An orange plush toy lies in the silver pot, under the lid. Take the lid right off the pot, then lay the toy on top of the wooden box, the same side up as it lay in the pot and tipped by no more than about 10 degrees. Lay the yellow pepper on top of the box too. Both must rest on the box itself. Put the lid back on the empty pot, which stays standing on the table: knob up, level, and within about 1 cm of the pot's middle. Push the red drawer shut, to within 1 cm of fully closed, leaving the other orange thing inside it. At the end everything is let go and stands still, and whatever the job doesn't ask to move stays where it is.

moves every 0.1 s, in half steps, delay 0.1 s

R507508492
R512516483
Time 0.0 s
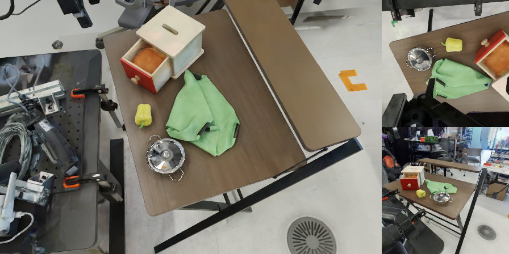C563 R452610368519596478495523597089e338505333

R530538461502500503492
R547558437507500505492
R567584411509500508485
R581602396513500510491
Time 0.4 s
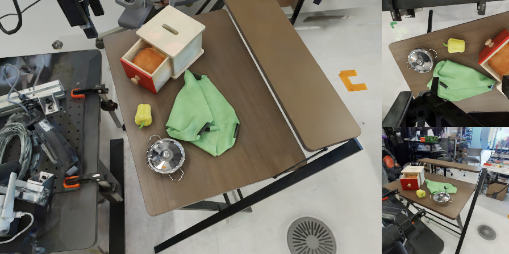C563 R455615363517596480496521598080e342505333

R587614388516500513485
R590618388518498516492
R594618390518498516485
R599616393518498516492
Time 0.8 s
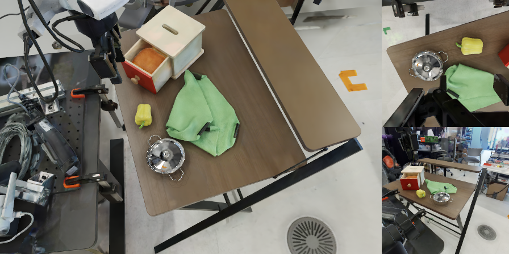C563 R465630346511599487496513599063e359504330

R603616398517498515486
R604618400517498515493
R597620413514500512487
R590620424513500510493
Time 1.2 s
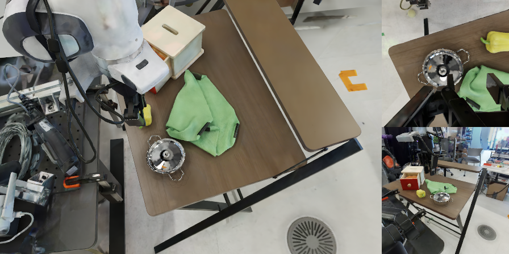C563 R476647329503600494495506600047e382508324

R570614450511500507495
R553604471508498504500
R538578487
R528554496
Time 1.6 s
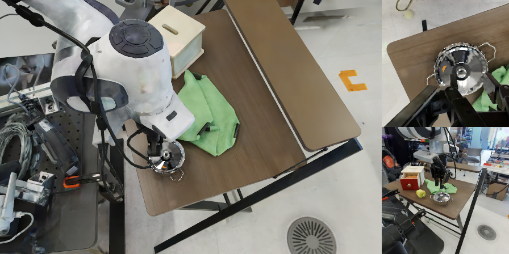C563 R483664321498600498495501600040e399517319

R523526497
R519508495
R518498494
R515494493
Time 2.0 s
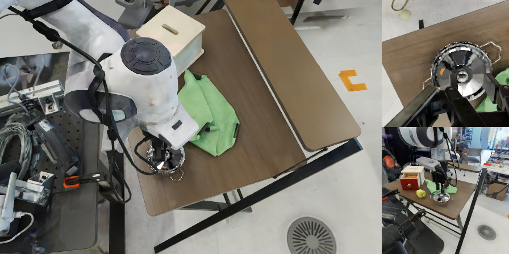C563 R485669321498600500495500600040e404521318

R514494492
R512496493
R509496493
R506498495
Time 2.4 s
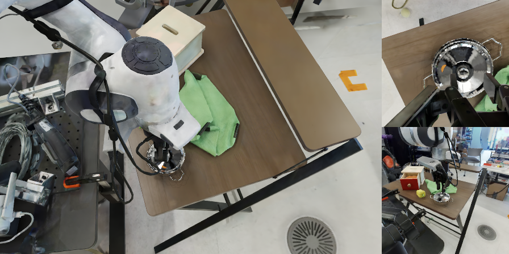C563 R486669321499600500495500600040e404521317

hold
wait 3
R501514502
R501524502
R500538500
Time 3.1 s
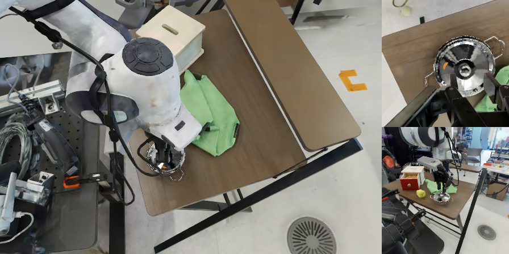C563 R486669320499600500494500600040e405521317

R502546499
R503546498
R505542496
R506528498
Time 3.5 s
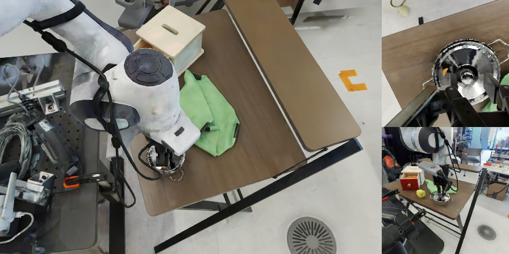C563 R486675320499600500494500600040e408524317

R504514499
R504504499
hold
hold
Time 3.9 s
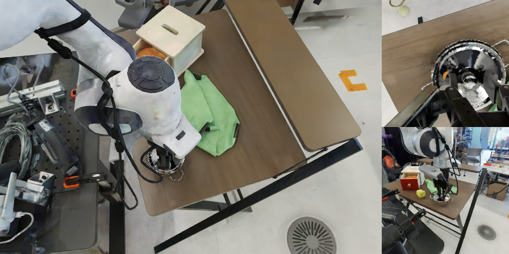C563 R486678320499600500494500600040e410526317

hold
hold
hold
hold
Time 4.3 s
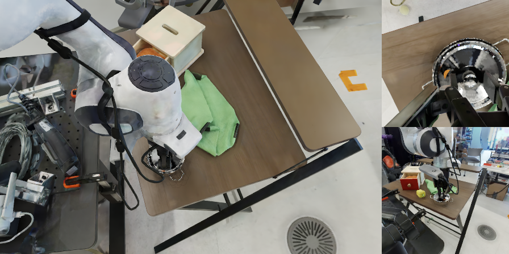C563 R487678320499600500494500600040e410526317

hold
hold
hold
hold
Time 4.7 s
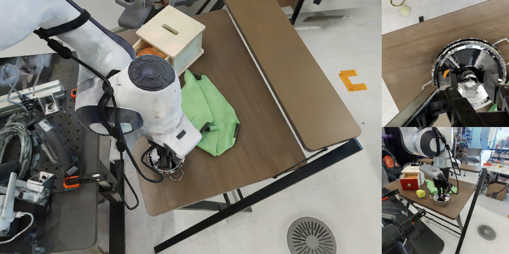C563 R487678320499600500494500600040e410526317

hold
R500500500500500500460
R500500500500500500460
R498500501500500500463
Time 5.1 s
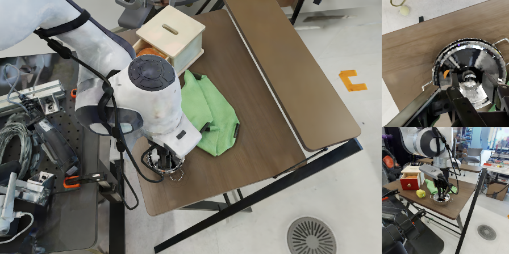C563 R487678320499600500495500600032e410526317

R498500501500500500473
R500500500500500500483
R500500500500500500483
R500488500500500500483
R500474500
R513452500
R527432499
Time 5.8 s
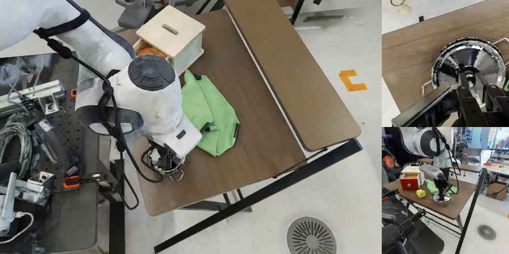C563 R487677320500600499495501600017e410526317

R567438501
R602452503
R640474506
R665494509
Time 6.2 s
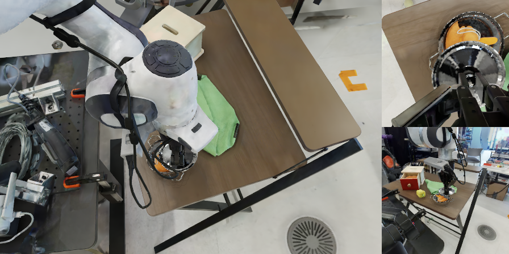C563 R497668318501600497495503600017e410526317

R681516510505500503490
R688530509507500505490
R677544508507500505490
R664550508507500505490
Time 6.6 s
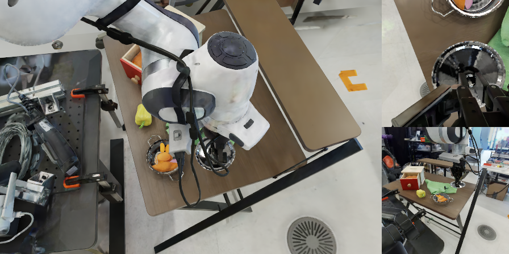C563 R521666318501600496495504600017e419537318

R626574508507500502490
R595592507507498502490
R559594507507498502490
R537584504505496503490
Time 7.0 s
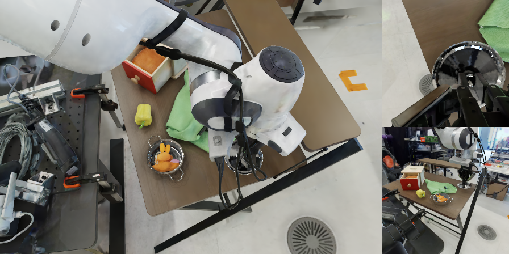C563 R537675319501600497496503600017e430554318

R522562503505496503490
R517542502504496502490
R511520501
R508508501
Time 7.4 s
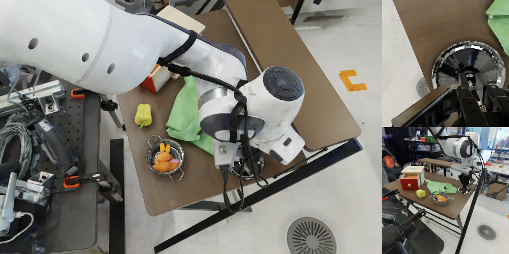C563 R540685319500600498496502600017e433564318

R506504501
R503504500
R500506500504496502490
R500506500502496503490
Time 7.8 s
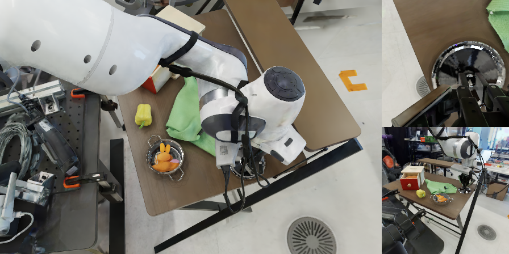C563 R541685319501600498496502600017e433565318

R500506500
hold
hold
R500502503
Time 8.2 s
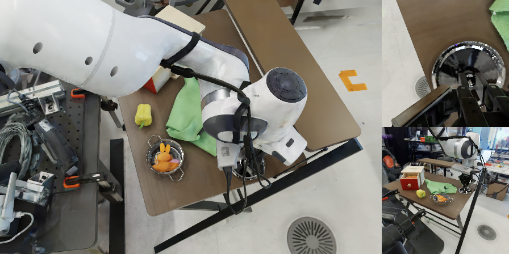C563 R541685319499600498494502600017e434566318

hold
hold
hold
hold
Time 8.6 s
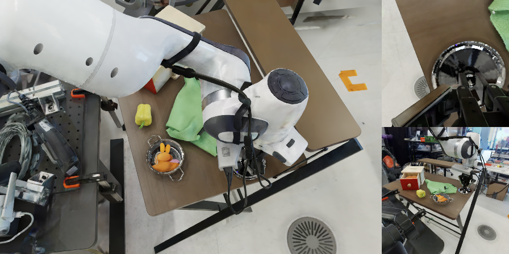C563 R541685319499600499495501600017e434566318

R498502501502500499523
R498500501502500499523
R498500501500500500523
R500498500500500500514
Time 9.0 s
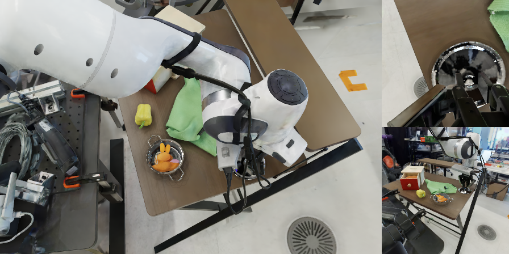C563 R541685319499600499495501600031e434567318

R502482499
R502470499
R490438500
R477410500
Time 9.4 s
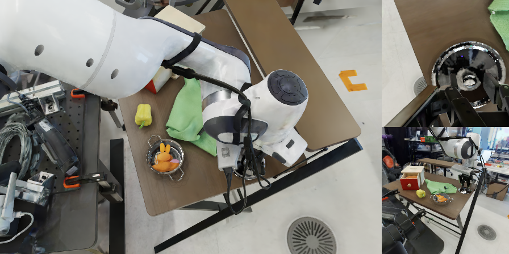C563 R541685319499600499495501600040e433566318

R443402502501474502500
R407408502500450503500
R378430504501430504500
R363450501500420503500
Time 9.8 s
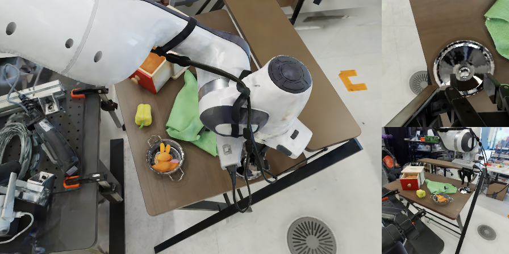C563 R538675319500600500481500598040e430557317

R362466499498414501505
R365476500497412500505
R372478502496412498500
R378478504498410497500
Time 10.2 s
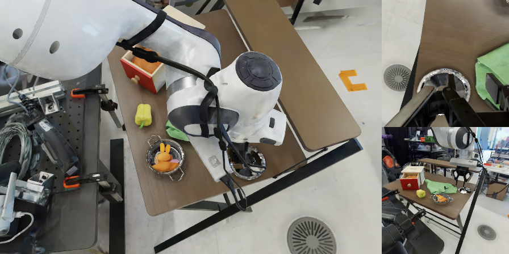C563 R523672319499600501443498582045e423544312

R381476505496410495500
R383474503496410495500
R373476501496412495500
R363476501496414495500
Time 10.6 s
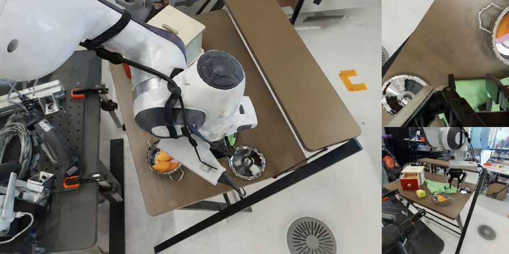C563 R509672319499600501413498549045e416535308

R365484500496418495505
R372490499496420495505
R400506500496440495500
R427520501496458495500
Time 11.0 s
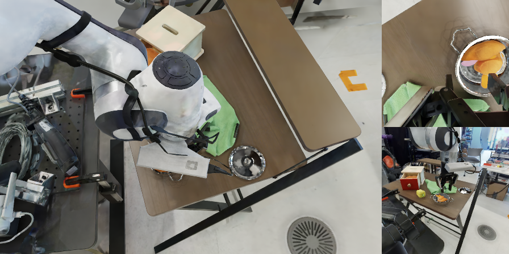C563 R493673319498600501401498511050e409529305

R456522502496476495500
R475520504496486495500
R488510501496492495500
R496506501498494494500
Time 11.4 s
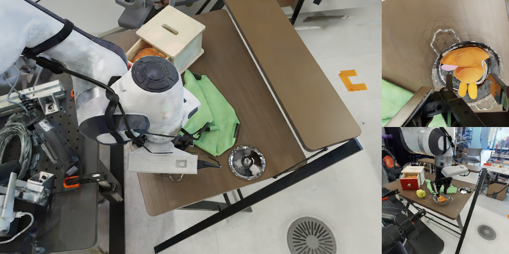C563 R486677319498600501400498499050e408527304

R497502500498496494500
R498500501499496496500
R497498500498496497500
hold
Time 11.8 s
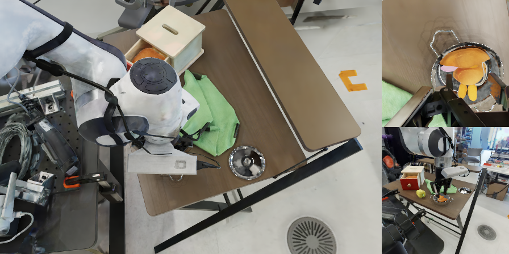C563 R486677319499600501400499499050e408528304

hold
R496498501
R497498500
R499496498
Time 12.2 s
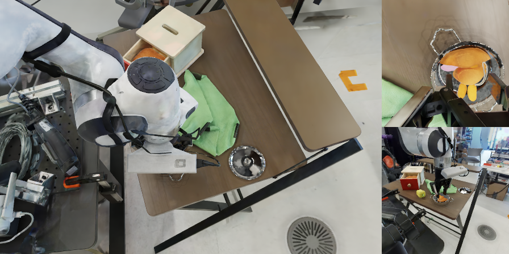C563 R486678320500600500400500496050e408528304

R499494498
R500494500
R500494500
R500502500
R499508498
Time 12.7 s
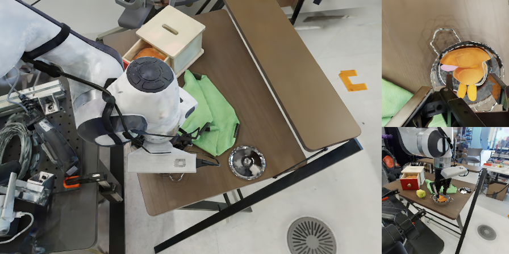C563 R486678320500600500400500497050e408528304

R499518498
R500526500
R501532504
R502538506
